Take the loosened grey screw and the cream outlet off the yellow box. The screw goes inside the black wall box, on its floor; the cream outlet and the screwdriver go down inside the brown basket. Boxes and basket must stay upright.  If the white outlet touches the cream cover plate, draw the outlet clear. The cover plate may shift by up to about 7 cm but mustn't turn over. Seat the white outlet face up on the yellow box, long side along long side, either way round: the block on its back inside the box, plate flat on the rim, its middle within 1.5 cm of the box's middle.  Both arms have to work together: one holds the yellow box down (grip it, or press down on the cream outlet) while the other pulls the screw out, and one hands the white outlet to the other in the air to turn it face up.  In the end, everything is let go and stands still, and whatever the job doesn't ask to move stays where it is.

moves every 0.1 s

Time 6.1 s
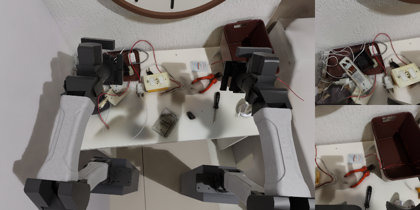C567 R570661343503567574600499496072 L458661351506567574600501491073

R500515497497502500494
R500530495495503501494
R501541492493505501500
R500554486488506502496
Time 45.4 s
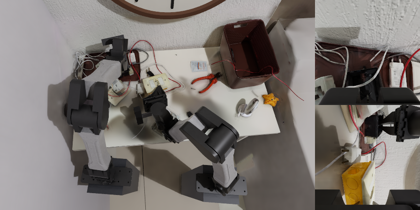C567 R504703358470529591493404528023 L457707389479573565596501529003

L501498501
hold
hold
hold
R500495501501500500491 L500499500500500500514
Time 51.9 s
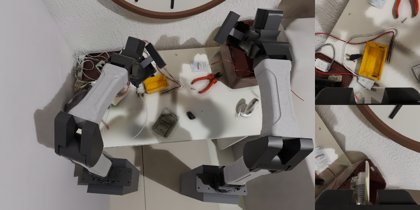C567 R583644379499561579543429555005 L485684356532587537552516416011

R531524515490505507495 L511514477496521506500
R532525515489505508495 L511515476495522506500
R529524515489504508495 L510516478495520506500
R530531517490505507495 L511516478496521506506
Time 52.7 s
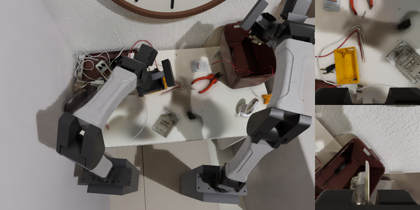C567 R604650387502568573554437556005 L492686344535592519517514402017

R503559515493501505496 L510517481496520505500
R499570511491501506496 L510518481495521506508
R497581509489501506496 L510520480494521506508
R496578506489501506496 L510520482495520506505
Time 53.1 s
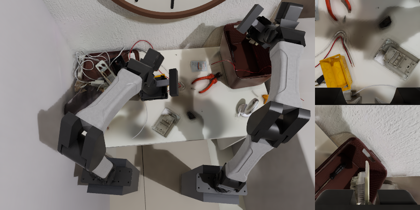C567 R605657392502566575554436555005 L495686339534593511500512401026

R495579506489501506496 L512521483495521506505
R494578506489501506496 L510523482494521507505
R493577505489501506496 L510522483494520507500
R492568500488501505496 L507519489496515505500
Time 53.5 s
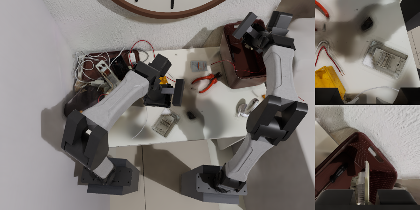C567 R606670395502567575555437555005 L499689334531595501480507402030

R490563498489500505496 L508518489496516504506
R491557498491501505496 L509518487496517505506
R492556497491501505496 L510520485495519506500
R491554495489501505496 L508518489496514505500
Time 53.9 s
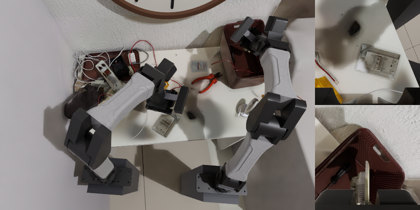C567 R606675396502567575555437555005 L501691330528596494466504406037

R491552494489500505496 L506516492497513504506
R491551495490500504496 L505514493497511504506
R491551495490500504496 L506515491496512504500
R491551494490500504496 L507516492496512504500
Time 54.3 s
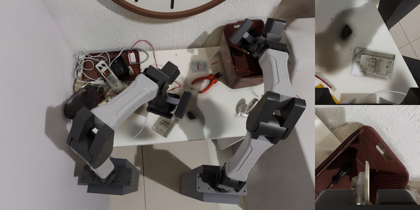C567 R606677396502567574555437555005 L503692327525596490458502409043

R492550494490501504496 L507515493497512504500
R492551494490501505496 L507514492497512504500
R492549494490501505496 L505513494497509503500
R491547494490500504496 L503512497498507503500
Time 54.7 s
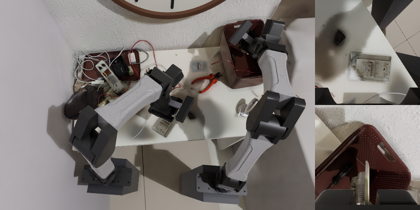C567 R606679396502567574555437555005 L504693325523596487451500413043

R491546493490500504496 L501511499498505503500
R491545494490500504496 L501511499498504503500
R491545494490500504496 L501511499498504503500
R491544494490500504496 L501512498498503503500
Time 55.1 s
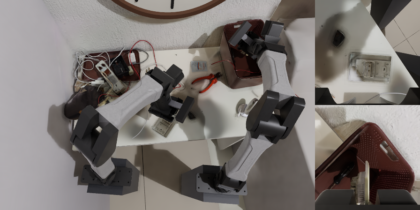C567 R606682396502569573556439556005 L505694325522597486450499414043

R493539494491501504496 L500510498498503502500
R494525496494501503496 L499506499
R495507498 L499503500
R497497499 L499503499
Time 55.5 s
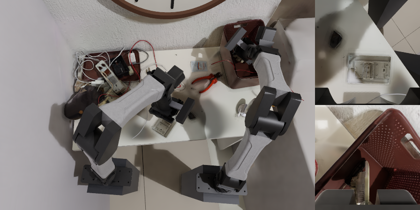C567 R604691395500573568558445560005 L505695325521597485448498415043

R500495499 L499502499
R501495499 L499502499
R501495499 L499502499
R501495500 L499501499
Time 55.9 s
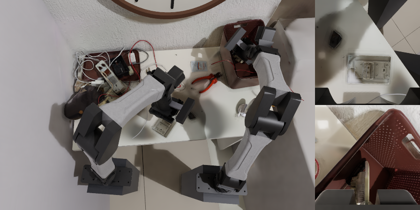C567 R604691394499574567558445560005 L505696325521597485447498415043

R502495500 L499502499
R502495500
R501495500 L499501499
R501495501 L499501499
R501495501
R501495501
R501495501
R501495501
R500495501
R500495501
R501495501
R501495501
R500496501
R500496501
R500496501501500500517 L504506497
R500496501501500500517 L509511493
R500496501501500500516 L513514490
R500497501 L513515489
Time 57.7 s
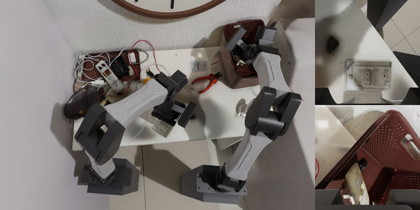C567 R604691394500574568558445560023 L508699323521597485446498416043

L512514490500499501500
L510514491
R501493497 L507514493
R501483493 L504513496
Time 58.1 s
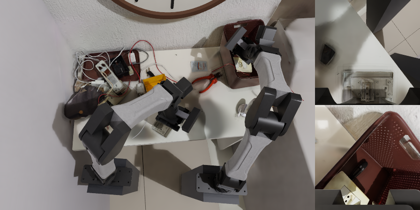C567 R604690394500573568558445560022 L511704320521597484445498417043

R501470488 L502512498
R502460485 L501511500
R502468490503499499500 L500507500
R504470488 L500506500
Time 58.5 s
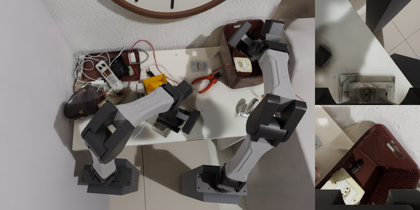C567 R603678390500572569558444559022 L512708319520597484446497416043

R505476484 L500505501
R506478482 L500506501
R506482489 L500504501
R505483492 L500503501
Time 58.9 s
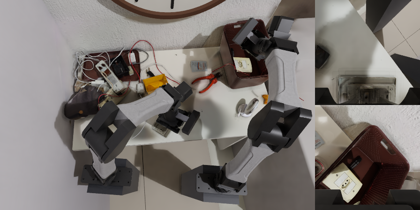C567 R604670385501573569558444559022 L512710319520597484446497416043

R503487492 L500503501
R503490491 L500503501
R503490493 L500503501
R503491494 L500502501
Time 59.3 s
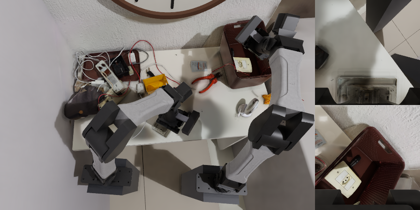C567 R604665383501573569558444559022 L512711319520597484446497416043

R503492495 L500502501
R503494495 L500502501
R503495495 L500501502
R503495495 L500501501
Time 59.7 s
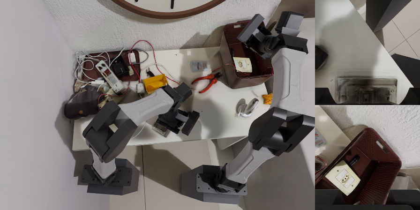C567 R604662381501573569558444559022 L512711319520597484446497416043

R503496495 L501501501
R503498497
R503500498
R502503499
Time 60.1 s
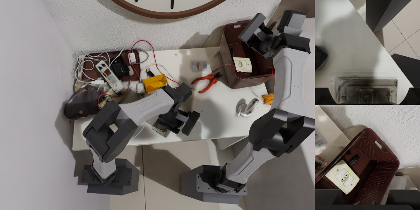C567 R604661381501572569558443559022 L512712319520597484446497416043

R502504499
R502504499
R502504499
R501503500
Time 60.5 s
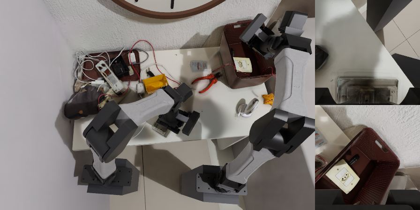C567 R605661380500572569558444559022 L512712319520597485447498415043

R500503500
R499503500
R500503500
R500503500
R500503500
R500503500
R500503500
R500503500
R500502500
R500502500
R500502500
R501502500
R500502500
R500502500
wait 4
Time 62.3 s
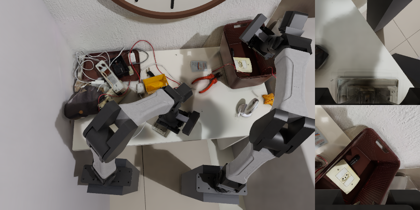C567 R605661380499572569557444560022 L512712320520597485447498415043

L500500501500501500460
R500502500 L500500501500501500460
L500500501500501500474
L500500500500500500478
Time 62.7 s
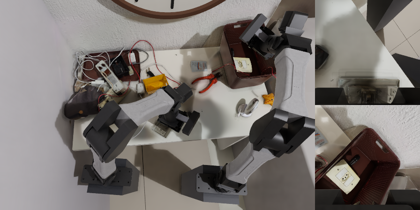C567 R605661380499572569557444560022 L512712320520597485447498415023

L500500500500500500478
L500500500500500500478
R488502494498499503500 L500485501
R475502487496498506500 L500470501500500499490
R472501485496498507500 L503465504502500497490
R463496483496498509500 L509458513508497489490
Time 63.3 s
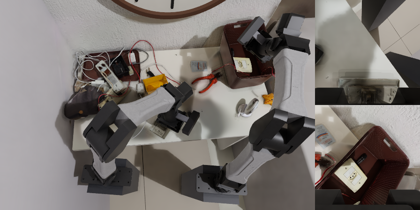C567 R602664377496577564559450563022 L510708318516597482447493416023

R456490481498497510500 L509451516512495483490
R461488484499497508500 L507454513511494484490
R460489483499497509500 L504460513511492483490
R459492481498497510500 L500469511510491483490
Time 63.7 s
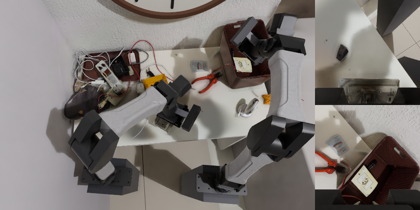C567 R591662372489579561561457566022 L513697323532595495450512414023

R464495482497497510500 L497477506507492486490
R461494482497497510500 L495477504507491485490
R458493480497497511500 L497476506508490483490
R463494482498498509500 L495479504506491486490
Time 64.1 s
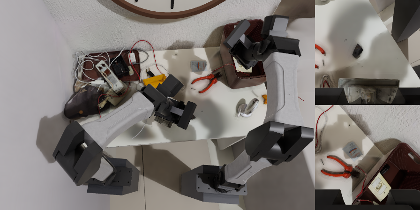C567 R581663367481580556563466570022 L513692326545589508460528413023

R460493481498497510500 L495477505506491485490
R458494479497497511500 L496477506507491483490
R464495481497498510500 L495480504506492486490
R461494480496498511500 L495479504506492485490
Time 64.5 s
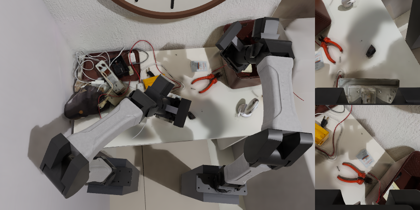C567 R571662362473581553563473573022 L513687329556580520471541414023

R459494478496498511500 L496480506508491483490
R464495480496498510500 L495483505506492486490
R461494479496497510500 L494483505505492486490
R459495477496497511500 L495482508507492483490
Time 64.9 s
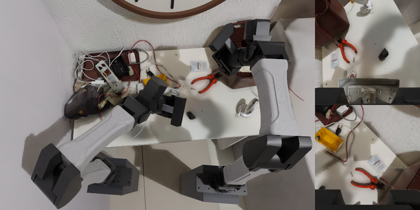C567 R561662357466581548563482575022 L513682333565569532485553417023

R465496479496498510500 L494484506506493486490
R462495478496498511500 L493484505506493485490
R460495477495498511500 L495484509507492483490
R465495479496498510500 L493487506505493486490
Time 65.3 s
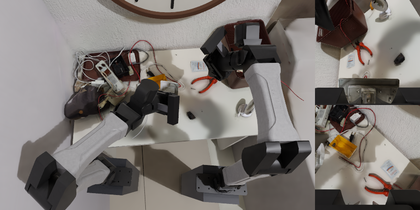C567 R550662352458580543563491577022 L512678337572554544500563422023

R462494480495497511500 L493488507505492486490
R459494479494497512500 L493485511508491483490
R467495483496498509500 L493487508505493486490
R465494484495498510500 L490490509505492486490
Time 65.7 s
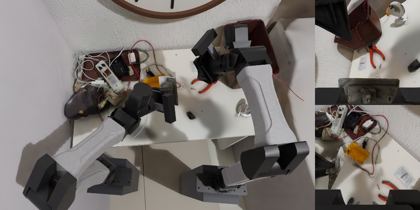C567 R540662348451578538561500579022 L512675341576538553515569429023

R465493487495498510500 L491488512507491484490
R470492490496498509500 L491491509505493488490
R470492494497498509500 L490497509503493489490
R473491498497499508500 L491497511504492488490
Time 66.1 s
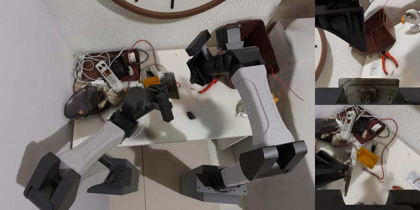C567 R533661345445576534560508580022 L512671345578520560529572437023

R472491501498498508500 L490498512504492489490
R477491503499499507500 L490504509500493492490
R480493505498499506505 L490503508500494493490
R482494506498499505505 L491501508501494493490
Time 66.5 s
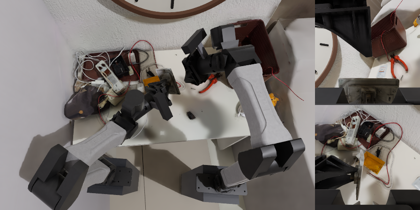C567 R528660346441574532559512580024 L511670348576510564539572443023

R482494506499498505500 L491500508501494493490
R482495504499498505500 L491501508501494494490
R482494504499498505500 L491501508501494494490
R482493505499498505500 L491500508501494493490
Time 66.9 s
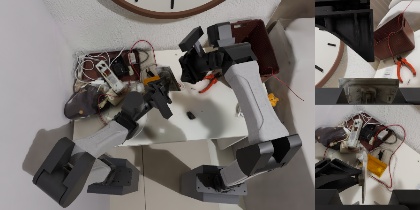C567 R525659346439573530558515580026 L511669350574503567545572447023

R484493505499498504500 L491501507501495495490
R487495504500499504500 L491502505499496497490
R490496502500499503500 L492502502499497498490
R491497501 L493500501499497498490
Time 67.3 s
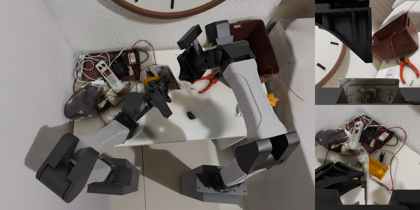C567 R523659347438573530558516580026 L510670352573501569548571448023

R492497501 L493500501499498498490
R492497501 L493499501
R493497502 L495499501
R495497503 L497497500
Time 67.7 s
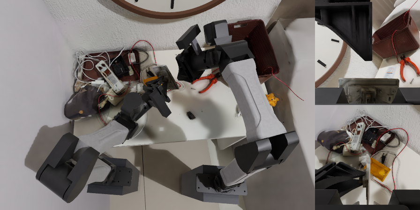C567 R522658347437572529557517581026 L509671352572501570550570448023

R498498502 L499496500
L499496500
L500496499
L500496499
L500496499
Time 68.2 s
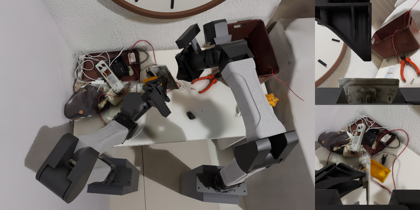C567 R521658347436571529556517581026 L509670352571501570550569448023

L500497499
hold
hold
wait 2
R497504503
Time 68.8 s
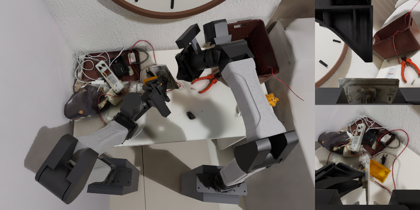C567 R521658348436571530556517581026 L509670352571500570550569449023

R494509505
R491514505499500501500
R491519503
R495520498496501500500
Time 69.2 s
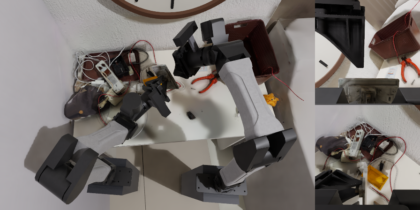C567 R518658351435568533556514582026 L509670352571500570550569449023

R496523496494501499500
R496522495494501498500
R495520496495501498500
R496521497495501498500
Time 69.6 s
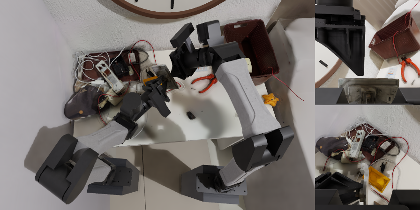C567 R516660352434568532555515582026 L509670352571500570550569449023

R497522497495501498500
R498523498495502497500
R499522497495502497500
R501520496495502497500
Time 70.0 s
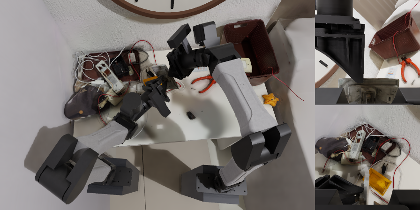C567 R514662353433567532555515582026 L509670352571500570550569449023

R503518495495502497500
R504517495495502497500
R504516495495501497500
R504516496496501497500
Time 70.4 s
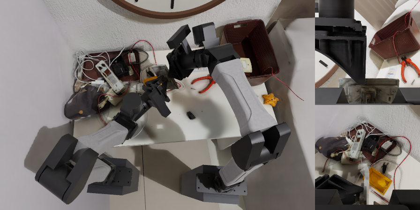C567 R514663352434568531555516582026 L509670352571500570550569449023

R504513496496501497500
R503509497498501498500
R501504498
hold
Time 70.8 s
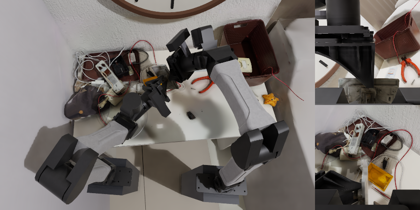C567 R515667351436571530557518581026 L509670352571500570550569449023

R500497500
R500497500
R500497500
R500497500
R500497500
R500497500
R500497500
R500497500
R500497500
R500497500
R500497500
R500497500
R500497500
R500497500
R500498500
R500498500
R500498500500500500474
R500498500500500500474
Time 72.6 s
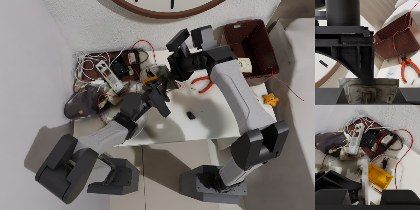C567 R514667351436571529556518581009 L509670352571500570550569449023

R500497500500500500488
R501498501501500500495
R501498501501500500495
R500498501501500500495
R500498501
R500498501
R500498501 L500500500500500500519
R500498501 L500500500500500500519
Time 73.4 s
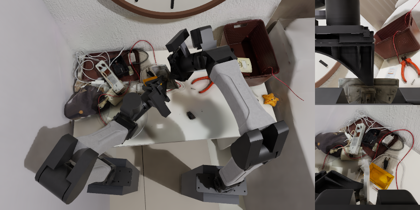C567 R514667351435571529556518581005 L509670352571500570550569449032

R500498501 L500500500500500500517
R500498501
R500498501
hold
